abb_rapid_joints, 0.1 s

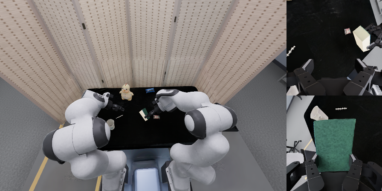R joints -40 8 52 -142 58 126 -123, 403 -17 168, -19 73 -65, 64 -42 -65, 56. L joints 9 -9 6 -145 -47 118 19, 430 226 232, 7 -66 -75, -36 -72 59, 85. Camera -120 33 1109, 63 -1 -78, -1 -100 1
T_ROB_R: MoveAbsJ [-40.0,7.6,51.6,-142.0,57.6,126.2,-122.8], vmax, fine, tool0;
T_ROB_R: g_MoveTo 56.4;
T_ROB_L: MoveAbsJ [9.1,-9.1,6.0,-144.7,-46.8,118.4,19.2], vmax, fine, tool0;
T_ROB_L: g_MoveTo 84.7;

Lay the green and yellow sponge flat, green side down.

T_ROB_R: MoveAbsJ [-42.7,14.9,51.0,-137.9,64.5,118.5,-126.4], vmax, fine, tool0;
T_ROB_R: g_MoveTo 16.2;
T_ROB_L: MoveAbsJ [8.5,-0.8,7.6,-138.1,-56.9,107.7,25.0], vmax, fine, tool0;
T_ROB_L: g_MoveTo 85.0;
